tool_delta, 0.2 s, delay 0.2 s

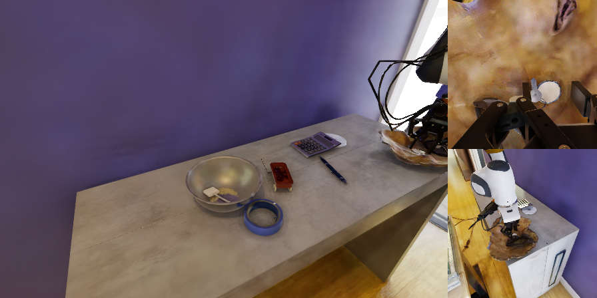R 654 413 642, -12 99 2, -87 -11 49, 48. Camera 443, -1 53 85, 100 3 0

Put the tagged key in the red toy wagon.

R500499499500500500499
